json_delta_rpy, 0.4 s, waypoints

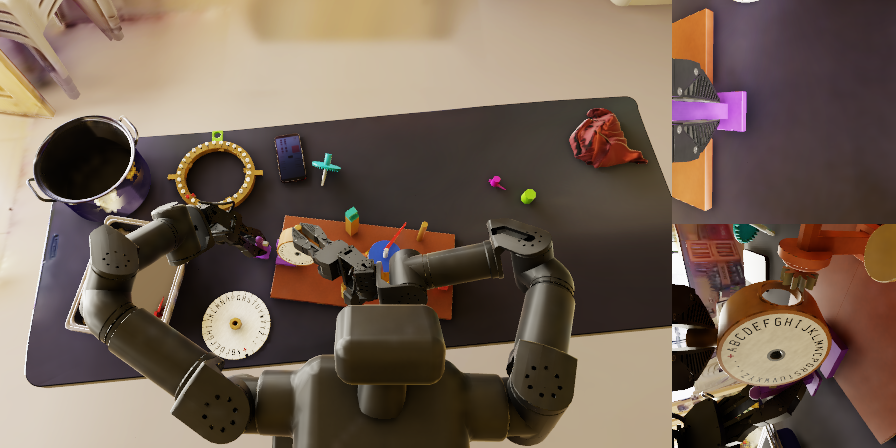R 429 168 173, 67 60 -43, -59 79 19, 18. L 431 286 48, -7 -50 -87, 99 -13 0, 16. Camera -47 52 1351, 39 2 -92, 1 -100 -2

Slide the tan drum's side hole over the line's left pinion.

{"right": {"position": {"x": -1.2, "y": -3.5, "z": -13.0}, "rotation": {"roll": -0.1, "pitch": 0.2, "yaw": -0.1}, "grip": 0.00}, "left": {"position": {"x": 0.1, "y": 0.2, "z": 0.0}, "grip": 0.00}}
